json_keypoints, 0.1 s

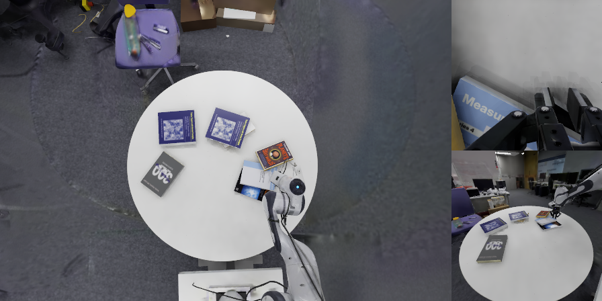R 662 -315 19, 1 -3 -100, -98 -20 -1, 20. Camera 745 2 1168, 10 -1 -99, -4 -100 0
{"arm": {"points": [660.6, -311.2, 138.8, 682.0, -310.9, 19.0, 642.7, -319.1, 18.7]}}

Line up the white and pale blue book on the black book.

{"arm": {"points": [641.2, -291.0, 140.8, 660.3, -287.0, 20.7, 621.0, -294.2, 20.9]}}
